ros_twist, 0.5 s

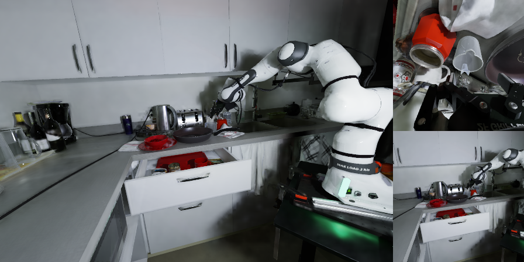R 786 -266 140, 57 -6 -82, -2 100 -9, 89. Camera 85 759 338, 64 -73 -24, -76 -65 -7

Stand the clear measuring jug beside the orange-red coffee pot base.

twist: {linear: {x: -0.010, y: 0.000, z: 0.019}, angular: {x: 0.00, y: 0.00, z: 0.01}}
gripper: {position: 0.088}
